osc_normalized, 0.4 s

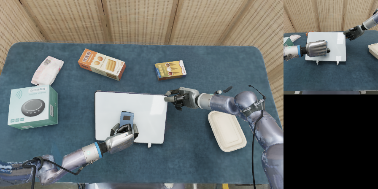R 500 -99 151, 6 99 9, 63 4 -77, 5, tips -20 100 105, -40 110 134, -45 75 99, -54 73 77, -71 74 70. L 391 59 94, 75 1 -66, 0 -100 -2, 54, tips -1 92 121, 13 140 150, 23 79 88, 35 78 70, 53 83 64. Camera 235 -2 847, 37 0 -93, 5 -100 2

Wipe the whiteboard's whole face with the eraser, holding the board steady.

[0.000, 0.000, 0.000, 0.000, 0.000, 0.000, 1.00, 0.000, 0.000, 0.000, 0.000, 0.000, 0.000, 0.000, 0.000, 0.000, 0.000, 0.000, 0.000, 0.000, 0.000, 0.000, -0.068, -0.001, -0.055, 0.000, 0.000, 0.000, 0.10, 0.000, 0.000, 0.000, 0.000, 0.000, 0.000, 0.000, 0.000, 0.000, 0.000, 0.000, 0.000, 0.000, 0.000, 0.000]
